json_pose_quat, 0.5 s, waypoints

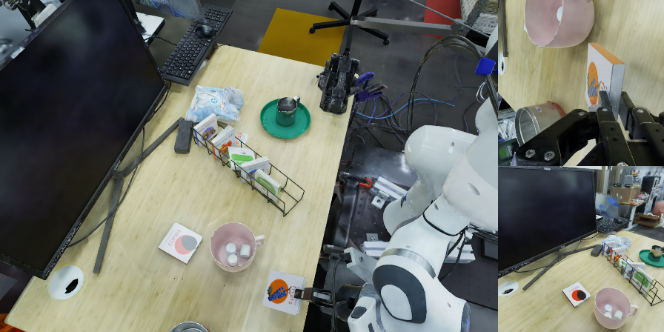R 246 307 121, 72 -3 -69, -68 -16 -71, 15. Camera 319 494 972, 17 -49 -85, -95 -32 0
{"arm": {"position": [0.246, 0.307, 0.121], "rotation": [0.244, -0.696, 0.600, -0.310], "gripper": 0.015}}

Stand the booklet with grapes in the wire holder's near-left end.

{"arm": {"position": [0.248, 0.310, 0.122], "rotation": [0.246, -0.695, 0.598, -0.314], "gripper": 0.000}}
